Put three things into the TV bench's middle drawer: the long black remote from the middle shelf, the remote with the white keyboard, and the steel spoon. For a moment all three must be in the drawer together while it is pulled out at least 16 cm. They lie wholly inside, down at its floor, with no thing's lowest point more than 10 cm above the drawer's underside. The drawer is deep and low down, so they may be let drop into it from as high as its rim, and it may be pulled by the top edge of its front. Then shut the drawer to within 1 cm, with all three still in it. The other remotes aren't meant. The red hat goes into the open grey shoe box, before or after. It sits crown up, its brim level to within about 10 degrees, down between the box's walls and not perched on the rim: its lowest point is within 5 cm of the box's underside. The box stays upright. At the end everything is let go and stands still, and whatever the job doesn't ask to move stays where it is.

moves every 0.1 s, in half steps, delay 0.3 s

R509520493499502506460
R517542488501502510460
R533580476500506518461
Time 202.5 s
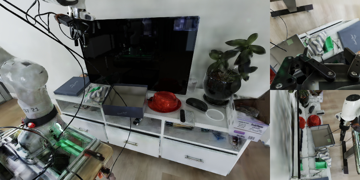C533 R406554451476597504427480565087e367470343

R546608467503508525471
R555634458505512529481
R560650451505514529491
R561656445505516525500
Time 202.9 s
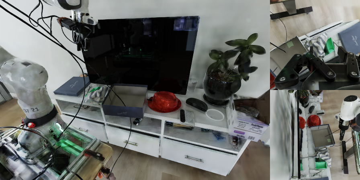C533 R409562447470595503430476567054e369470345

R561658443503518523500
R559658440504520519500
R559658440504520515500
R562658437505522513500
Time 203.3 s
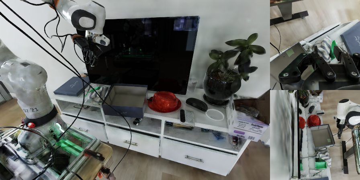C533 R418588438457590507441465573045e378468355

R562658435503522510500
R562660431503522508500
R565662427501522506500
R565664425500522504500
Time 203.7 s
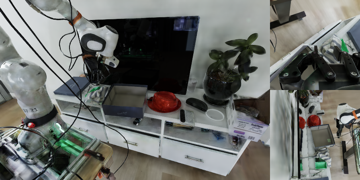C533 R425607429452586514451460577045e388468368

R567666423500522502500
R571668426500524500500
R573670426500524500500
R574674434500526498500
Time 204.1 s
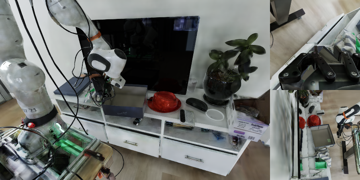C533 R432630419451584521463457582045e403475385

R575678442502528498500
R576682454505530494500
R577684463507534493500
R581686477509538491500
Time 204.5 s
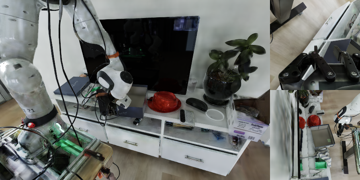C533 R440652408454584529475457587045e421490399

R584686490510540487500
R588684506512544483500
R590682518512548479500
R592678537515550478500
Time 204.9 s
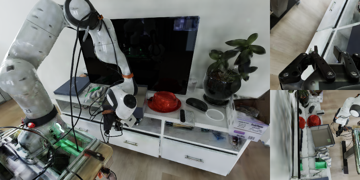C533 R450677403464584540491454588045e439512401

R593672549515554474500
R593662563515554472500
R590652571514554469500
R581630568511548473500
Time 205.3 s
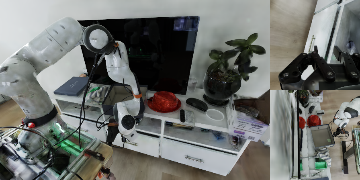C533 R461701408484583553509447585045e450534397

R571610565511542475500
R559580549508532481500
R550556538506524485500
R538532520503514488500
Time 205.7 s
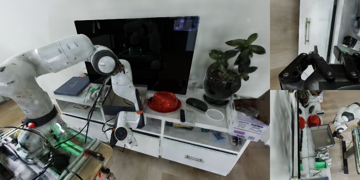C533 R471721419510579560523439576045e452553394

R529516507501508490500
R520506500501504494500
R514500498
R512500497
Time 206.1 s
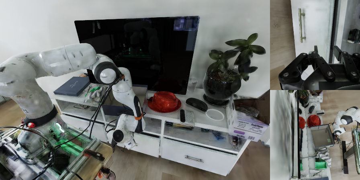C533 R476728424519577561526437573045e451562395

R510498497
R508500497
R504500496
hold
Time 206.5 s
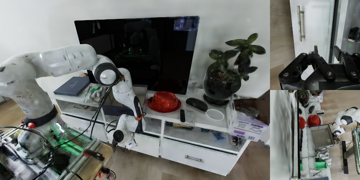C533 R477728424520577561526436573045e451563394

hold
hold
hold
hold
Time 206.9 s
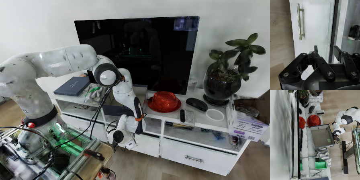C533 R478728424521577561526436572045e452563393

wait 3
R504516515
R510532531502500498500
R515550546
R516564554
R514566552502500500500
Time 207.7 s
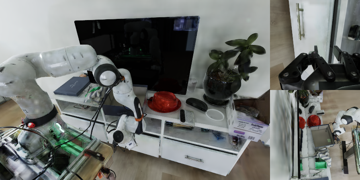C533 R478728425522576561525435571045e451565393

R513562548
R508546531
R506530517
R499520492493502507500
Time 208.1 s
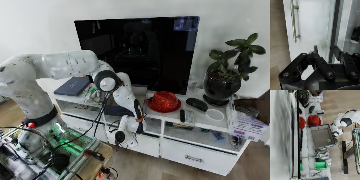C533 R481736433523574563523433570045e449573394

R493514473487502509500
R483512454481502510500
R477510439477502511500
R468510414470502515500
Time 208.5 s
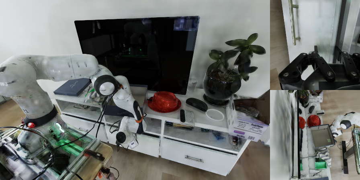C533 R481739433523575562524434571045e447577395

R460510391464502518500
R452510372462502518500
R448510361460502519500
R446510355458502519500
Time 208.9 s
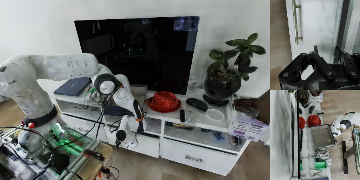C533 R480739430521580556526440576045e447575396

R446508355458502519500
R446506361458502517500
R447502367460502518500
R448498373462502516500
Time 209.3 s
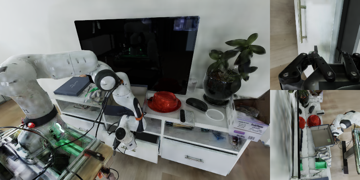C533 R475740415516589543529454584045e448572398

R451494380464502516500
R459492399468500512500
R465490415475500511500
R474490443481500510500
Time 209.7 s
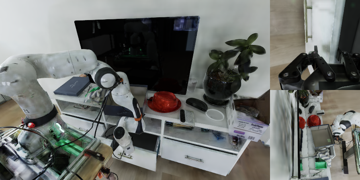C533 R469741399511596527532471590045e447572399

R482490462487500507500
R487492474491500505500
R488492481493500505500
R490492481493500505500
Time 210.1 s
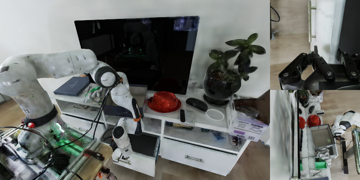C533 R466741391508598519533479592045e446572400

R490492481493500505500
R490492481494500503500
R492492485
R493494489
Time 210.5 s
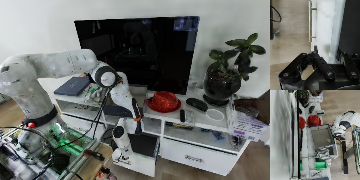C533 R466741390507598518532480593045e446572401

R496494496
R500496502
R501496506
R503496506
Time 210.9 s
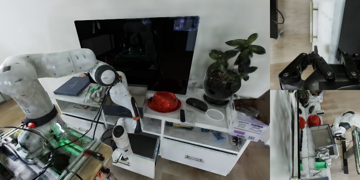C533 R465740388506599515532484593045e445572403

R503496508
R503498508
R503498508
R503500508
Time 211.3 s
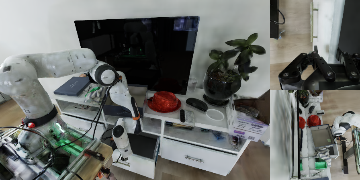C533 R464740387506599515533484593045e445571403

R505500509
R505500509
R505502509
R505502507
R504502504
R504502502
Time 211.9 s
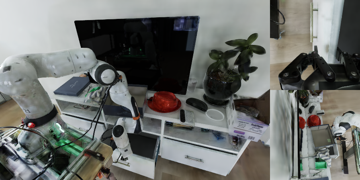C533 R464739388506599515533484593045e445571403

R504502500
R504502500
hold
hold
hold
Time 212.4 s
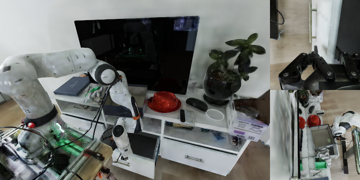C533 R465739388506599516533483593045e445571403

hold
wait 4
R498476498502500500540
R498452496506500499540
R496422502512502499540
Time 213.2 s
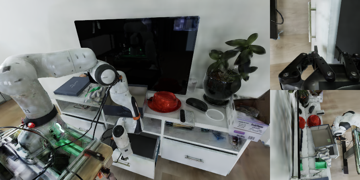C533 R465739389506598516533483593046e446570403

R498398504516504498530
R496400520524510503520
R494412536530516505511
R489434563539526513500
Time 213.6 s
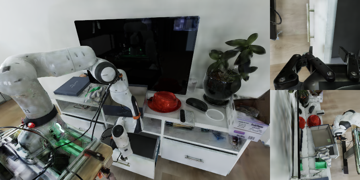C533 R465734390506598520534479592076e447565402

R482452587548536520500
R480466602553544526500
R482472607555548530500
R484476601552550534500
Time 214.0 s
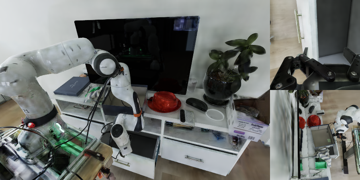C533 R465725398506593537543464583087e452555396

R487480595550550538500
R488486585548550542500
R489494579545550543500
R492502572545550547500
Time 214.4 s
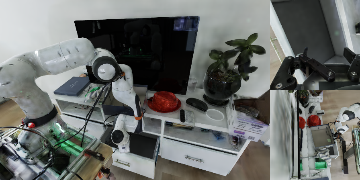C533 R465720414505579561565451558087e455554386

R494506568543550549500
R501510563542550551500
R505512559542550551500
R518514554542550551500
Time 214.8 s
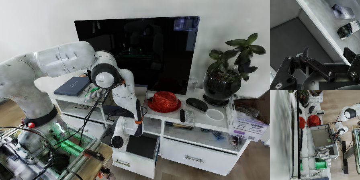C533 R465717428508562578587457525087e457559378

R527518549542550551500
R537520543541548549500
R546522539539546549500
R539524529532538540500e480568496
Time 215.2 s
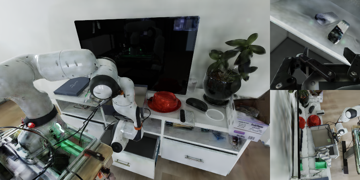C533 R468715435515548586596473498087e456565372

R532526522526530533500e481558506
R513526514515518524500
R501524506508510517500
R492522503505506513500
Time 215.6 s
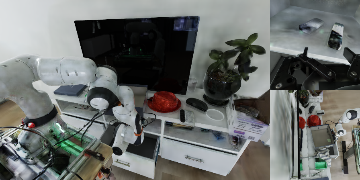C533 R477715440526536590597493475087e455573368

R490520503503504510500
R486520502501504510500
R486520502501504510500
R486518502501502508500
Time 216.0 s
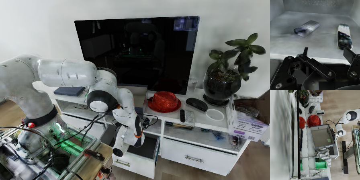C533 R479716441527534590596496472087e454575368

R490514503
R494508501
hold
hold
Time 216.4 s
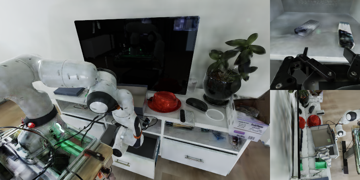C533 R477718441528534590596500470087e454576369

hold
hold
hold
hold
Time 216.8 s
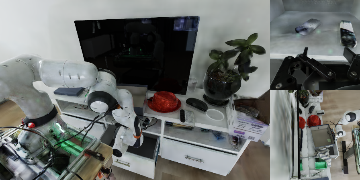C533 R477719441527535590596501471087e453577370

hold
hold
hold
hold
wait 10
